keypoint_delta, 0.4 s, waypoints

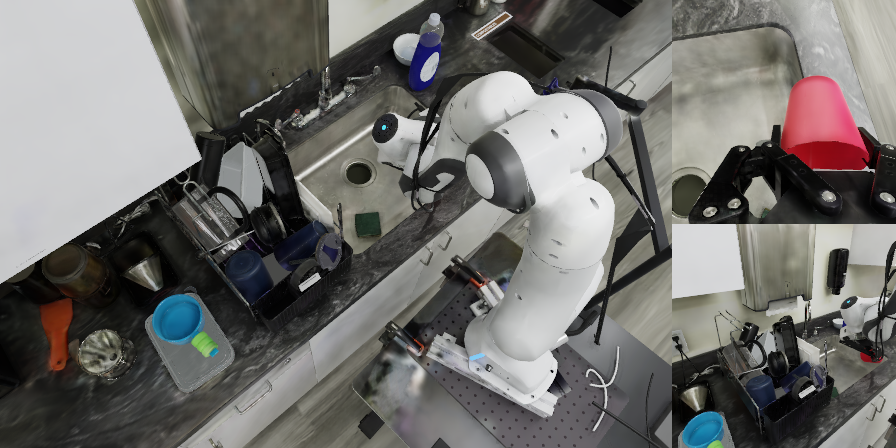R 273 1132 733, 50 84 22, 44 -3 -89, 74. Camera 1367, 0 89 45, 100 0 0

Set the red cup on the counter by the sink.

R523522469563453490525458561
